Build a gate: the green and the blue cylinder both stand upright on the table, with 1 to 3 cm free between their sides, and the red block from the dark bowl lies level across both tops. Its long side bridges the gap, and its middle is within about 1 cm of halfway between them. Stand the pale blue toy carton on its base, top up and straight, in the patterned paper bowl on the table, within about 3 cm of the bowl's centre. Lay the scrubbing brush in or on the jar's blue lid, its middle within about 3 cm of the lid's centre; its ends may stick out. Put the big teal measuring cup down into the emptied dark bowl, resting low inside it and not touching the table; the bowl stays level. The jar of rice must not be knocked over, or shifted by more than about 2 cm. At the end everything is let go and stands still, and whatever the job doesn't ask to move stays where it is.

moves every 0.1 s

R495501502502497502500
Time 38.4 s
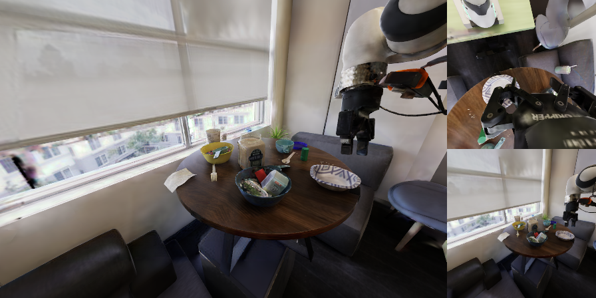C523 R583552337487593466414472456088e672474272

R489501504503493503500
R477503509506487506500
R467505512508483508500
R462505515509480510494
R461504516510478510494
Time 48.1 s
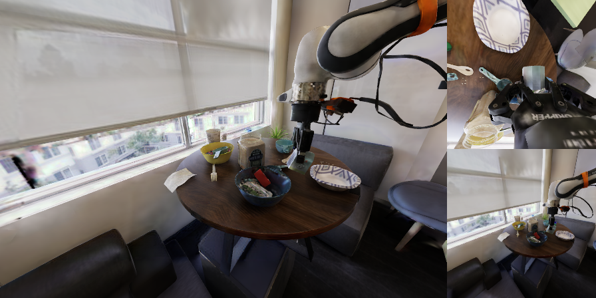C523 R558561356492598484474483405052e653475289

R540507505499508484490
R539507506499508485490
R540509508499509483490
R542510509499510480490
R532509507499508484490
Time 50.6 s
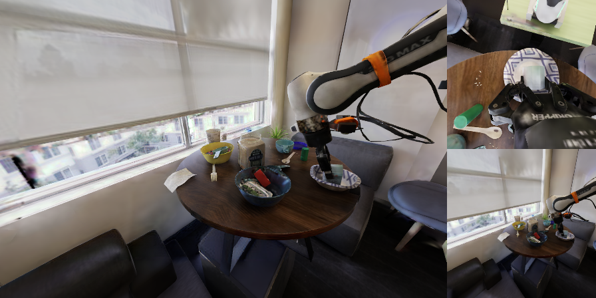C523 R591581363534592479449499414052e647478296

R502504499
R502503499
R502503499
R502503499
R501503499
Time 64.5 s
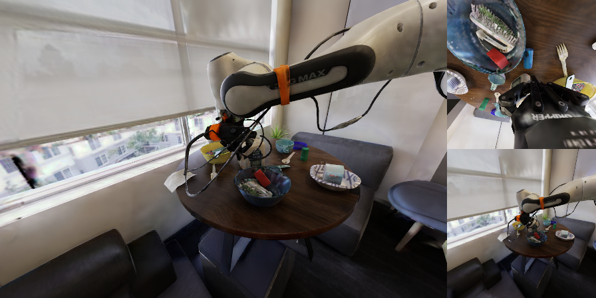C523 R512568383514596523410503544000e607505307

R500497500
R500497500
R499502497496494500535
R498506495493487499535
R497511493489481499540
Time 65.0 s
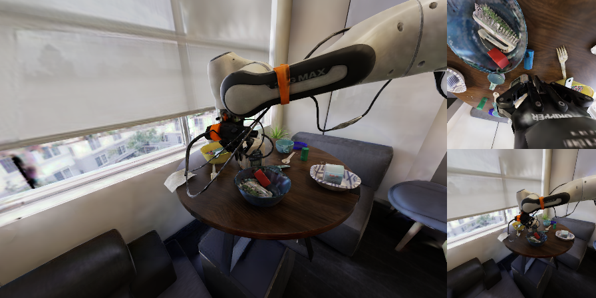C523 R512569382513597521408504538018e607506307

R497515493487477498538
R498518493486476498529
R498518493485476498519
R498515493486478498510
R498512493487480498500
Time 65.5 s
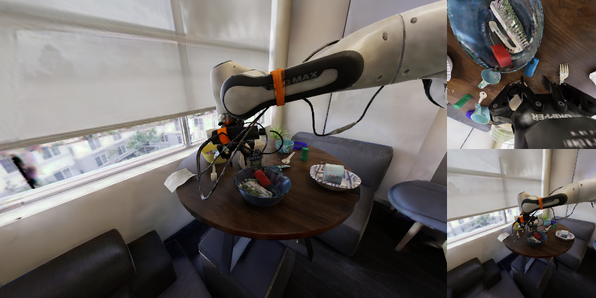C523 R511575380511599510401510510052e606508310

R499512495491487498500
R500513496494492499500
R501514497496496499500
R501514497497497500500
R502515498497498500500
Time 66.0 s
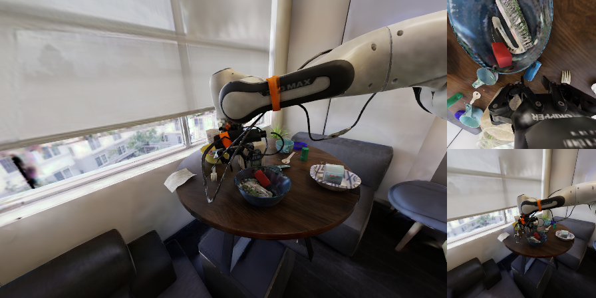C523 R511579379513599507401512502052e605511312

R502516498497498501500
R502512499498499501500
R501512498
R501511498
R501511498
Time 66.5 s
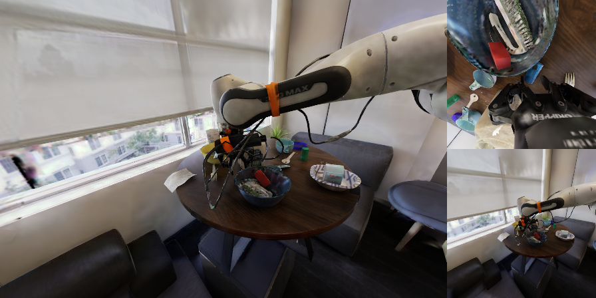C523 R511583379513599507401513501052e605511312

R501512498
R501512498
R501512498
R501509498
R501507498
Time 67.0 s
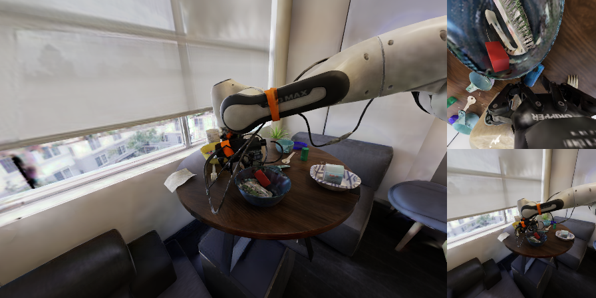C523 R512586379513599507401513501052e605511312

R501504498
R501503498
R501503498
R501503498
R501502498
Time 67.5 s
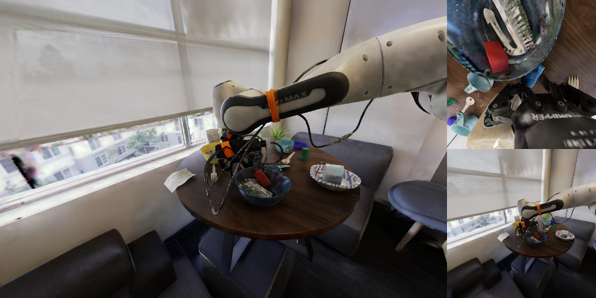C523 R511587379513599506401512501052e605511312

R502500498
R502499498
R502497498
R502497498
R501497498
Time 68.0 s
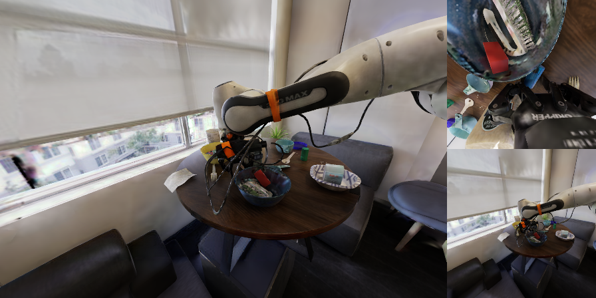C523 R511588379512599505401512501052e606511313

R501498499
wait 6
R500501501
hold
R500502501
R500502501
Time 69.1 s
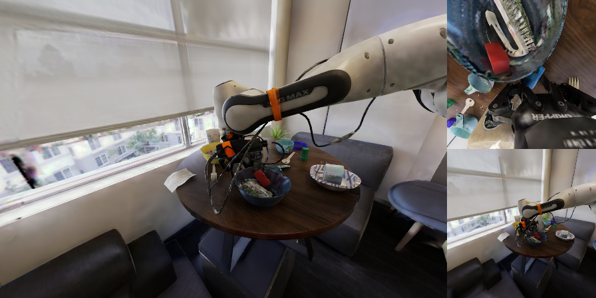C523 R512587378512599505401512500052e606510312

R500502501500500500460
R500501501500500500460
R500501502500500500460
R500501501500500500462
R500501501500500500470
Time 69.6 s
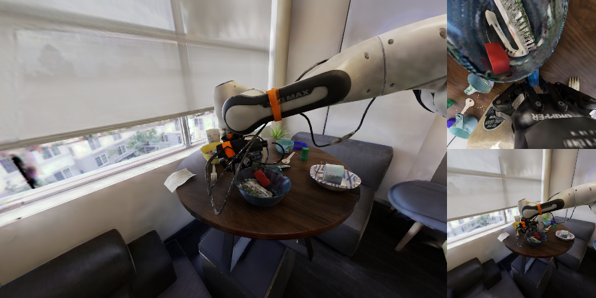C523 R512587378512599505401512500031e606510312

R500501501500500500470
R500501501500500500470
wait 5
R499501500
hold
hold
R499500500
hold
R496499502500501501490
R494498503500503502490
R489498505500506503490
R485497507501509504490
R481497511501512505490
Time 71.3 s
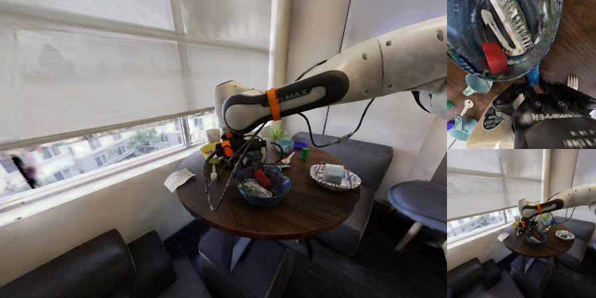C523 R511587380510599504401510504031e606511313

R478497513501514506490
R478498515501515506490
R479498517501515506490
R484499513501512504490
R486499512501511504490
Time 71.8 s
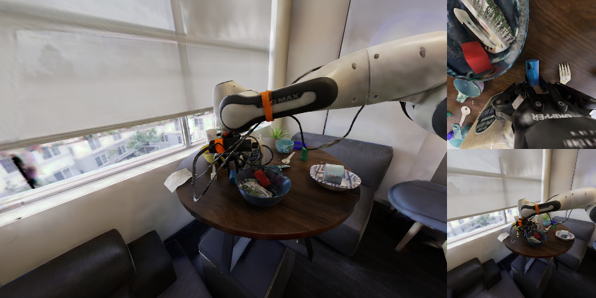C523 R505587384504600504402503518031e603516315

R488498510501510503490
R489499509501509503490
R490499508501508503490
R493499506500507502490
R494500504500505501490
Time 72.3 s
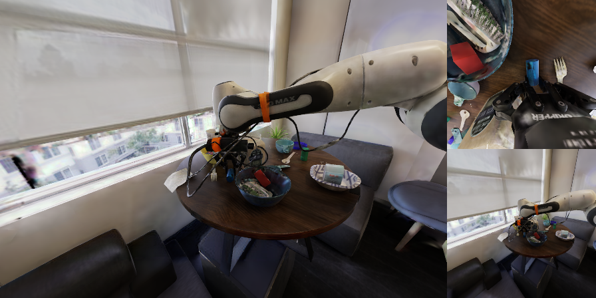C523 R503587386501600505403500524031e602519317

R495499503500504501515
R496499502500504501515
R497499501500504500515
R498498501500503500508
R498497501505502499500
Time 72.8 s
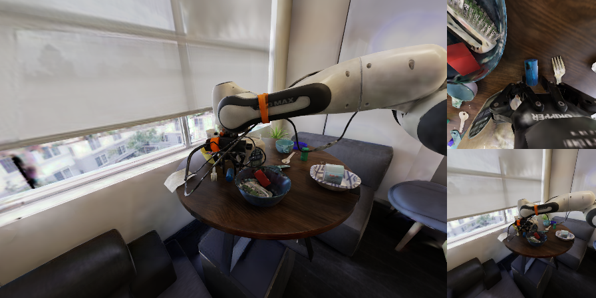C523 R502588387501600505403499526046e602520317

R500496499509502497500
R500496498516501495500
R501496496522500493500
R503496493525500492500
R507495491526500491500
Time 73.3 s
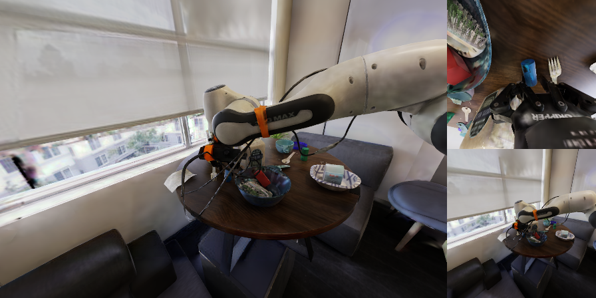C523 R499588387506597525404499528046e599519311

R511494492523500492500
R513494494520500493500
R515494497513499495500
R515494500508499497500
R514494501504499499500
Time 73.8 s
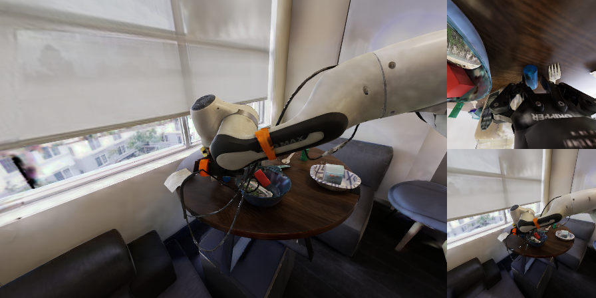C523 R498588386512589543404499528046e598516303

R513493501
R512494499
R511494497
R511497496
R511502495
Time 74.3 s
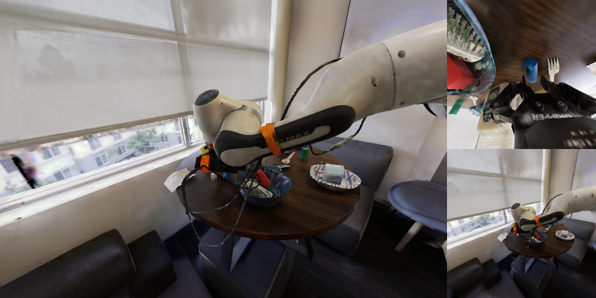C523 R499584387510588546404497527046e599513302

R511509495499500497500
R508512497
R505512500
R501508501
R499503502
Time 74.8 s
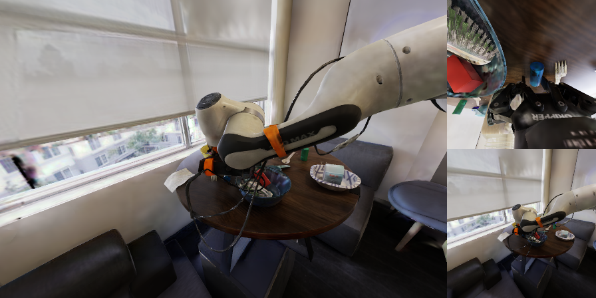C523 R502586385513589545404500527046e600511301

R497500502
R497499502
R497499502
R497499502
R497499502
R497499502
R498500502
R498501502
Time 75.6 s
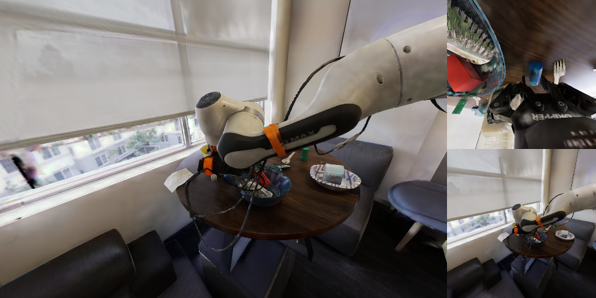C523 R502586385512588545404499527046e600511301

R499502502
R500502502
R501502501
hold
hold
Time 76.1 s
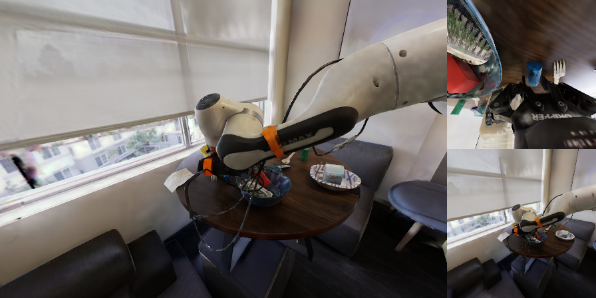C523 R501586386512588545404499527046e600512302

hold
R501499499
R501499499
R502500499
R501500499
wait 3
R497500496499498500500
R495501493498497501500
R493501491497496501500
